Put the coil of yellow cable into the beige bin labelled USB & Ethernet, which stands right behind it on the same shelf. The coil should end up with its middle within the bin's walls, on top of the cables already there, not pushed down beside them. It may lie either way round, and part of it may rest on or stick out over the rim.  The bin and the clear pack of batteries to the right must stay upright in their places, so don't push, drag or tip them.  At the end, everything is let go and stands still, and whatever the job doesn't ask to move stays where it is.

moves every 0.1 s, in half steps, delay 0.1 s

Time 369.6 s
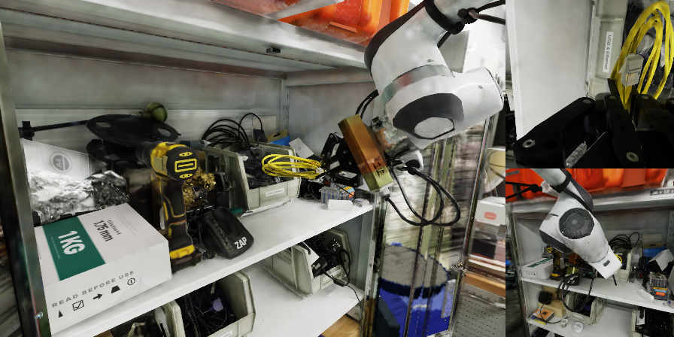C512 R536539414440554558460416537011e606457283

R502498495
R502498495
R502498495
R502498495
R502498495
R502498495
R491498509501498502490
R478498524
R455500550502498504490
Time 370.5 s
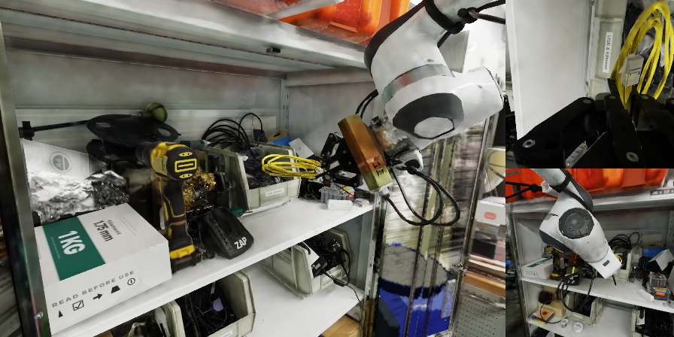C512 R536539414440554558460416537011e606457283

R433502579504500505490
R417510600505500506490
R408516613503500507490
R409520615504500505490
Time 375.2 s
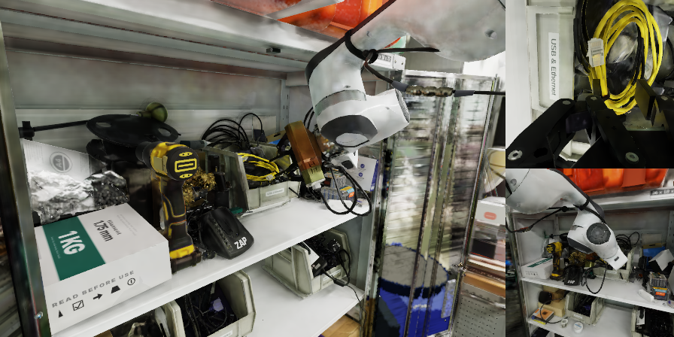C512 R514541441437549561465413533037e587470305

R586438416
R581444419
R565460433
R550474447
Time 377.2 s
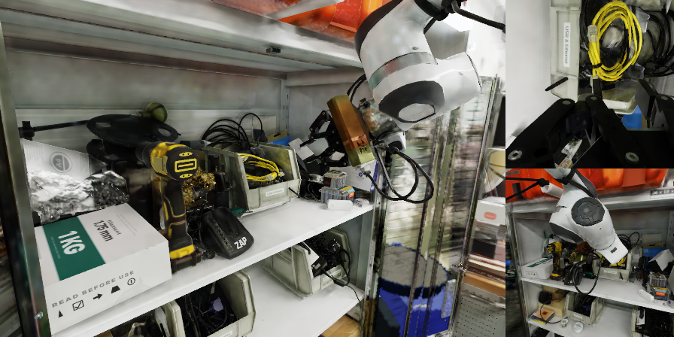C512 R531528424437549561465413534037e604458287

hold
hold
hold
hold
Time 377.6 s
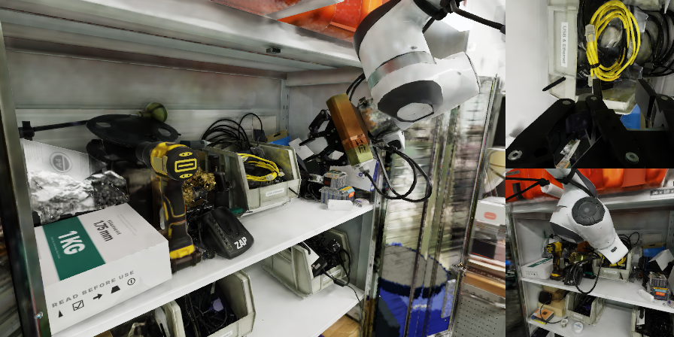C512 R531528424437548561465413533037e603458287

hold
hold
hold
hold
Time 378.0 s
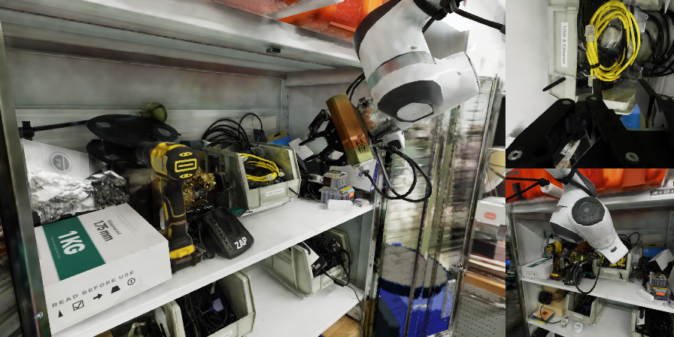C512 R531528424437548561465413533037e603458287

hold
hold
hold
hold
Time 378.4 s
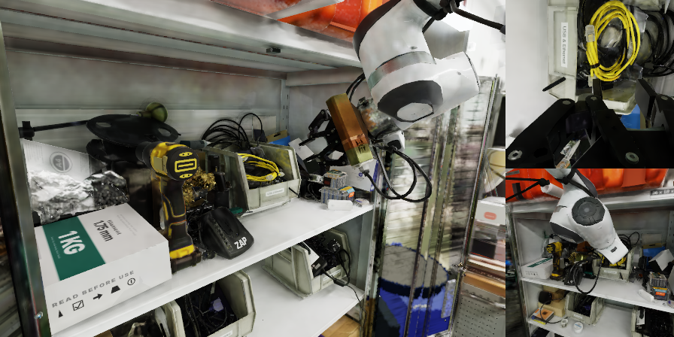C512 R531528424437548561465413533037e603458287

hold
hold
hold
hold
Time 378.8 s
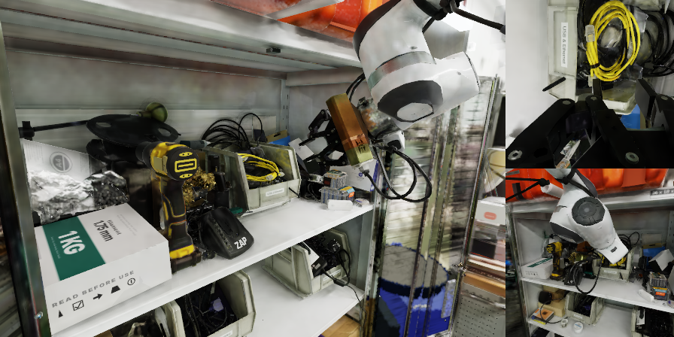C512 R531528424437548561465413533037e603458287

done
